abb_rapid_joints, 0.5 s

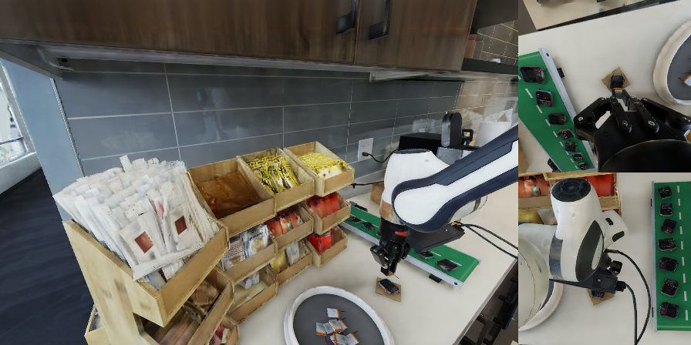R joints -9 -17 1 -157 0 142 4, 381 -56 64, 0 0 -100, 23 97 0, 21. Camera 167 491 528, 81 -49 -32, -53 -85 -4
MoveAbsJ [-9.3,-17.0,1.0,-157.2,0.3,141.5,3.7], vmax, fine, tool0;
g_MoveTo 21.0;

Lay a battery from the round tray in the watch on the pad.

MoveAbsJ [-9.2,-14.7,1.5,-160.6,0.5,147.4,4.7], vmax, fine, tool0;
g_MoveTo 0.0;
